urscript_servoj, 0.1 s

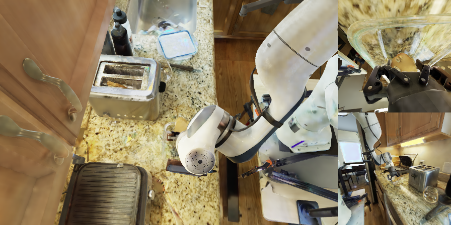R joints -11 14 34 -135 -51 126 154, 460 84 37, 8 -52 -85, 99 -2 10, 87. Camera 494 400 828, 4 -46 -89, -100 -9 0
servoj([-0.1922, 0.2453, 0.5910, -2.3578, -0.8912, 2.1975, 2.6903])
rq_move(4)

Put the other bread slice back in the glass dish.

rq_move(1)
